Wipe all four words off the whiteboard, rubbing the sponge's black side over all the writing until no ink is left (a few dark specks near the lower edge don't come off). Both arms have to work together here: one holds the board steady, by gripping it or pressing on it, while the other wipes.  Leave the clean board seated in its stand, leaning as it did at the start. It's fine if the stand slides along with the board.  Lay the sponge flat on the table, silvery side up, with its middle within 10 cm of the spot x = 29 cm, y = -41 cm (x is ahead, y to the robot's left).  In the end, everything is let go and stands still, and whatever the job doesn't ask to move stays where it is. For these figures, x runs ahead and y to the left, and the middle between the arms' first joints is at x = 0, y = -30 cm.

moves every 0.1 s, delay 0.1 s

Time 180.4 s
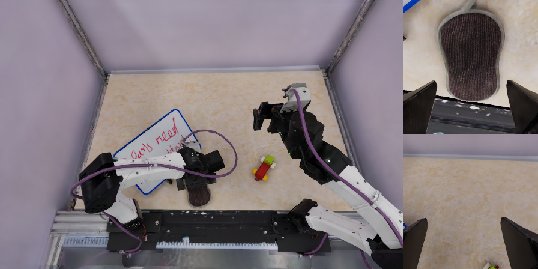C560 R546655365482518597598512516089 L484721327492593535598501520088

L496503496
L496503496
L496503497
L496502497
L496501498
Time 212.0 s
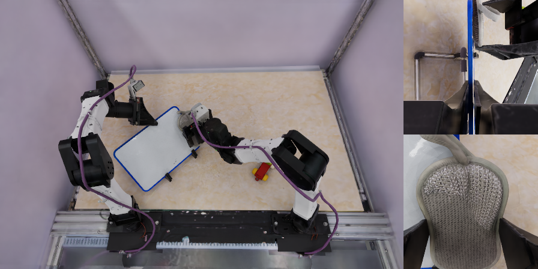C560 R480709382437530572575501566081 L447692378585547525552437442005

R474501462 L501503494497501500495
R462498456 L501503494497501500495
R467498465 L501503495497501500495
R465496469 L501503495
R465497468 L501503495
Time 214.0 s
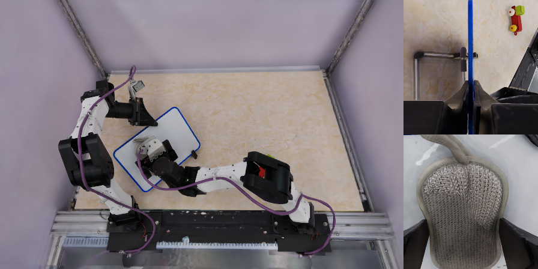C560 R442706350438525574576498564081 L447692377585547524552436443005

R472507464496497497490 L501503496
R473505465495496497490 L501503497
R477505469495496497490 L501503497
R479503473496497498490 L501503497
R480502474496497498490 L501503497
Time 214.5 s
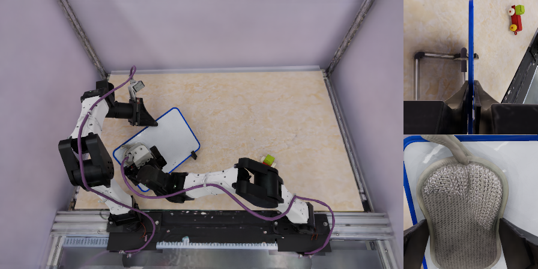C560 R432704344438526574576498565081 L447692377585547524551437442005

R483504475496497498490 L501503497
R488505477496497498490 L500503497
R490505478497497499490 L500503497
R490505478497497499490 L500503497
R488504477497497499490 L500503497
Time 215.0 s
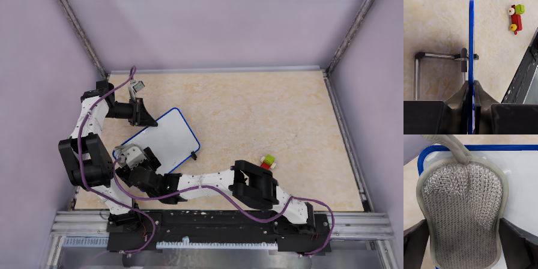C560 R428703342439527574577498564081 L447692377585547524551437442005

R486502476497496499490 L500503498
R487502477497496499490 L500503498497500501495
R490504478497497499490 L500503498497500501495
R492505480497497499490 L500503498497500501495
R494505480497497499490 L500503498497500501495
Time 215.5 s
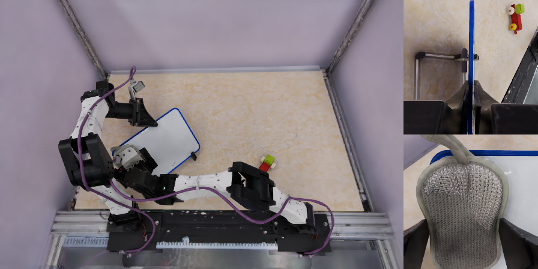C560 R426702341438527574576498564081 L447692377585547524551437441005

R495506481497497499490 L500503498497500501495
R500500500500500500490 L500503498497500501495
L500503498497500501495
L500503498497500501495
R499500497 L500503498497500501495
R499500497 L500502498497500501495
R499500497 L500502498497500501495
L500503498497500501495
L500502498497500501495
L500502498497499501495
L500502498497499501495
L500503498497499501495
L500502498
R509495496 L500502498
R518489493 L500502499
R533489495497500498490 L500502499
R546487498494500495490 L500502499
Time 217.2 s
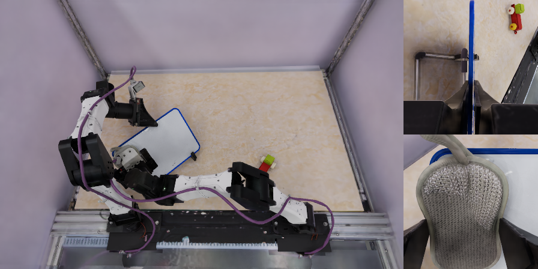C560 R428704340438528573576497565081 L447692377585547523551437441005

R552480503492500494490 L500502498
R540473504493501498490 L500502500
R541471510493502499490 L498501502
R543477513492502498490 L498499503
R552487514490502494490 L498498503
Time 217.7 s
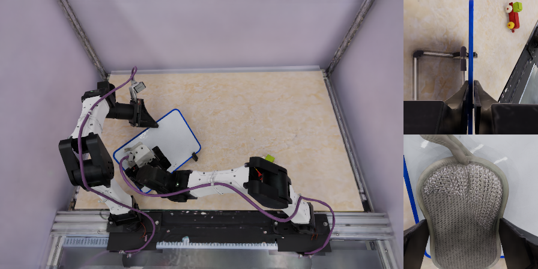C560 R440703340440538570575496566081 L447692376585547522550435443006

R543487512491502496490 L498498503
R544487512491502496490 L498497503
R545489511491501496490 L497496504
R552493512490500494490 L497494504
R542490509492500496490 L497494504
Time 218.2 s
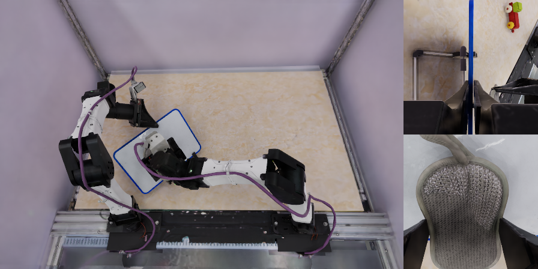C560 R454705346445551566575496566081 L448692376585547522551435444006

R543489512491501496490 L497494504
R543492511491501496490 L497494504
R550497511490500494490 L498494504
R542495508492500495490 L498494505
R543495510492500495490 L498495505
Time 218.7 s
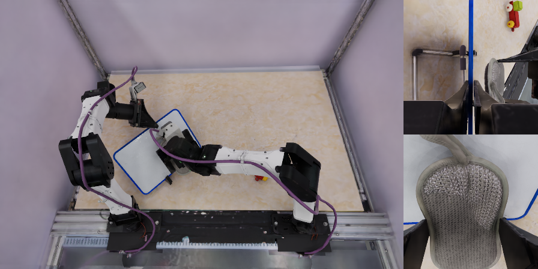C560 R468706352450563560576498565081 L447692375585549521551434445006

R542496509492500494490 L499495505503500499495
R548499511491499493490 L500495505503500499495
R541496507493499494490 L500496505503501498495
R543498509493499494490 L501496504503501498495
R543499508493498493490 L501496504503501498495
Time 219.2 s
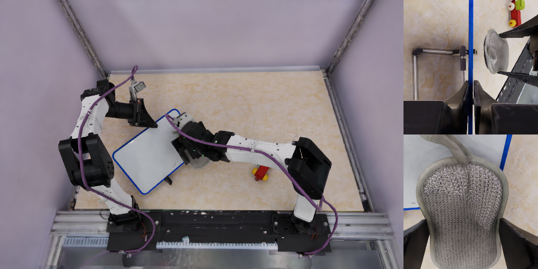C560 R482709359457573554578500563081 L447691375584550521553435446006

R548502509492497492490 L502496503503501498495
R541499507494498494490 L502496502503501498495
R542500508494498494490 L502496502503501498495
R541501506493497494490 L502496502503501498495
R545503508492497493490 L502496502503501498495
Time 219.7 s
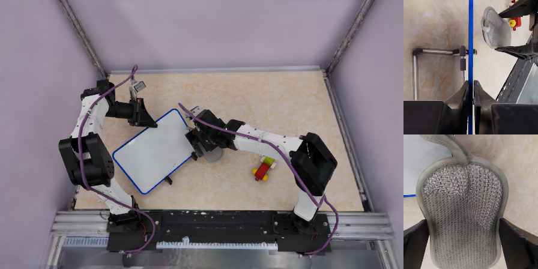C560 R494713365463581546578500562081 L447691375584550521553435446006

R539501506494497494490 L502497502503501498495
R539504507494498494490 L502497502502500498495
R538508506493496494490 L502497502
R541513508492496493490 L501498501
R535512505493497493490
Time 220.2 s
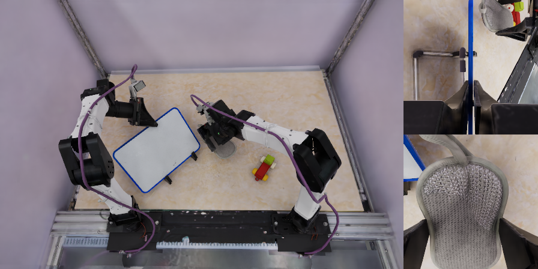C560 R507716371468586539578501563081 L447691376584549522552436444006

R535519505493497493490
R531522504494497494490
R531523505495496495490
R530522504495497496490
R523522502497497497490
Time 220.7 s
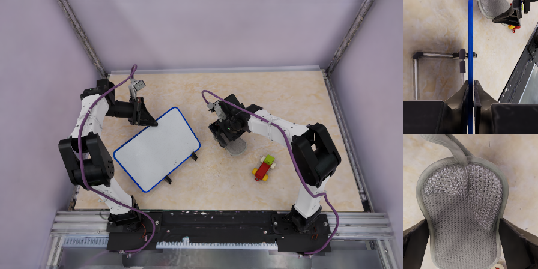C560 R519723376473591533578500563081 L447691376585548522551436443005

R513519500499497499490
R508517499
R506515500
R504512500
R504510500
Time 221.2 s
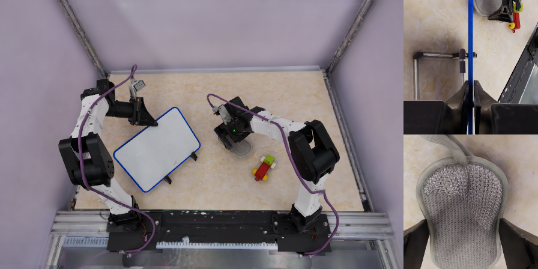C560 R523731377474592530577500564081 L447691376585548522551436443005

R504510499
R503508498
R504508498
R504508498
R504506498
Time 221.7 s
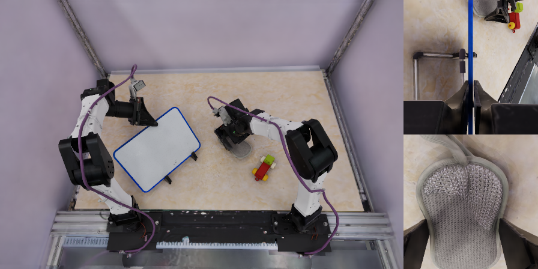C560 R523734377474591531577500564081 L447691376585548522551436443005

R504504497
R504503497
R505503496
R505503496
R505503496
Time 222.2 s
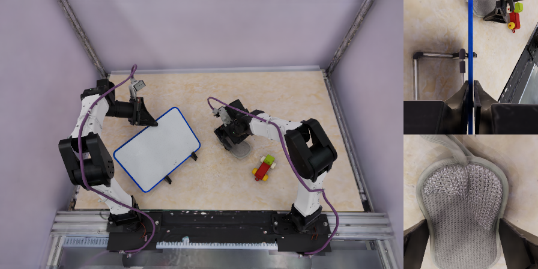C560 R523735378473591531577500564081 L447691376585548522551436443005

R505502496
R505501496
R505501495
R504499495 L500503499
R505498496 L500506499
R505498496499500499514 L500506499500500500539
R505498496499500499508 L500504500501500500539
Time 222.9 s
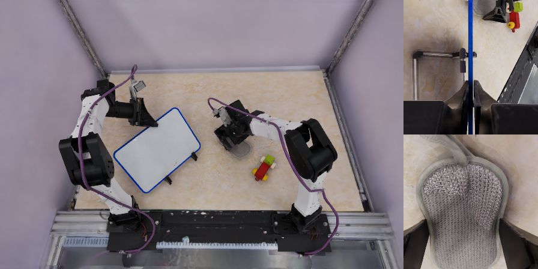C560 R523735378473591532576500565081 L447691376585548521551435444007

R505498496499500499508 L499502502502501500534
R503497497 L499502502503501502500
R503496497 L498503503503501502500
R503496497 L498504503503501502500
R503496497 L497504503503501502500
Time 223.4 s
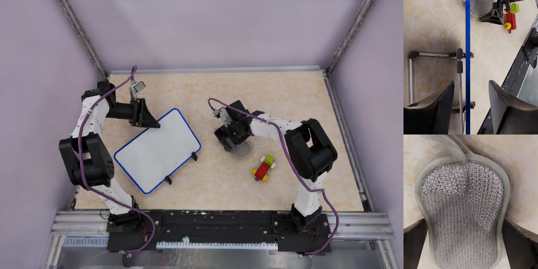C560 R524735377473591531576500565087 L448691375586547521550433445043

R503492497 L495502502503501502500
R502487497 L493500501502501502500
R503477497 L488495500502501502500
R502466498 L483490499
R502452499 L477485499
R501444501503501502500 L476484499
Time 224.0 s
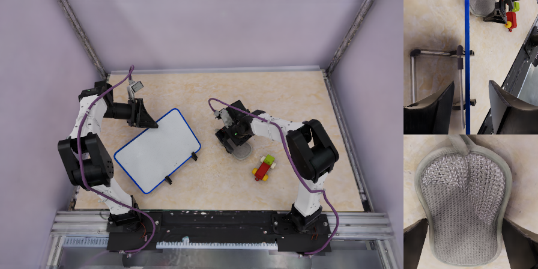C560 R526733375475593528576501565088 L445689375585547522551435444043

R500450501503501502500 L481491498
R503457498503501502500 L485495497497502501500
R504465496 L489497496497502500500
R505469495 L489497498
R503468498 L489498499
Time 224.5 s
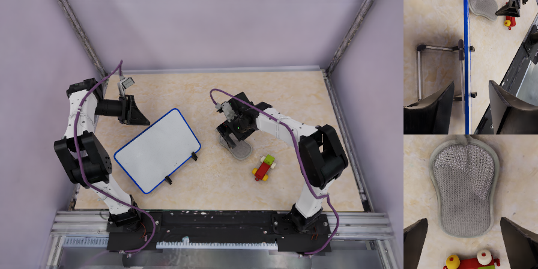C560 R527721373475593528576501565088 L440684375585547523551436443043

R501469500503500502500 L491499500
R499473502503500502500 L493500500
R499475502503500502500 L493501501
R499476502503500502500 L493500501
R499475502503500502500 L492500502
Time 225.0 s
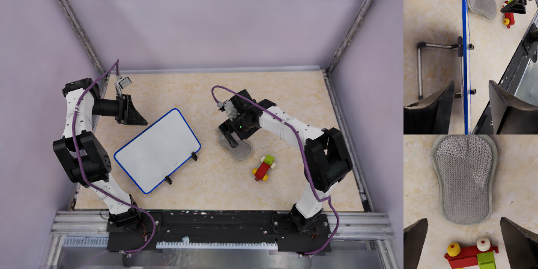C560 R529717372476593527576501565088 L438683374585547523550436442043

R498473503504500503500 L492500502
R498473504504500503500 L492501502
R497477504504500503500 L493502502
R497480504504500503500 L494503502
R496482505504500503500 L495503503
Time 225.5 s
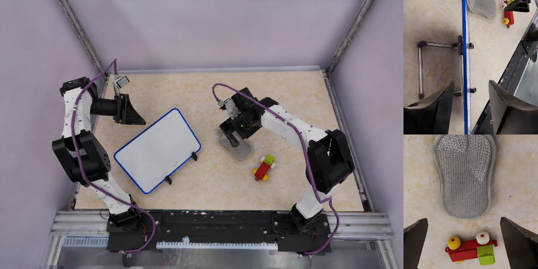C560 R529714371476593527576501565088 L437682373586547523550436442043

R496482505504500503500 L495503503
R496483505504500503500 L495503503
R496483505504500503500 L497503500
R496484505504500503500 L498502499
R497488504503500502500
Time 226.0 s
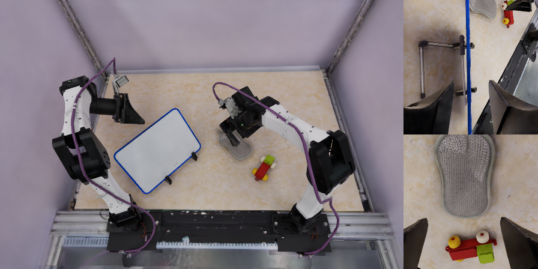C560 R529711371475592529576501565088 L436682374586546522550435443043

R498495502
hold
R500504499
R500504499
R500503499
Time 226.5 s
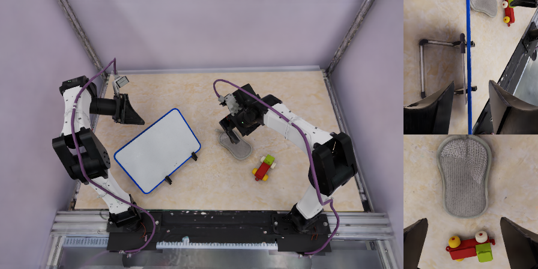C560 R528709372473591531576500565088 L435683374585547521550435443043

R500503499
R500503499
R500503499
R500503500
R500503500
R500503500
R500503500
R500503500
R500503500
R500503500
R500503500
R501503500
R500502500
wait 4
